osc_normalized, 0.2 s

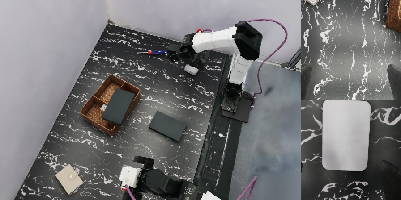R 234 -393 81, -14 -67 -73, -98 20 0, 90. L 322 263 230, 90 -9 -43, 3 -96 27, 91. Camera 193 420 1166, 14 -44 -89, -95 -31 0

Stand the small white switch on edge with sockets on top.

[0.001, 0.001, -0.002, 0.000, 0.000, 0.000, -0.99, 0.000, 0.000, 0.000, 0.000, 0.000, 0.000, -1.00]
